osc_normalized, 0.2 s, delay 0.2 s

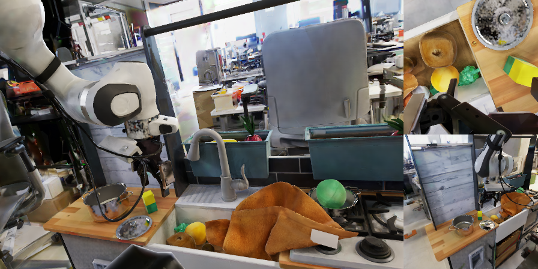R 678 46 86, 1 9 -100, 36 93 9, 89. Camera 171 -366 420, 86 41 -30, 37 -91 -18

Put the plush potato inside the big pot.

[-0.038, -0.118, -0.127, 0.060, -0.018, 0.202, -1.00]
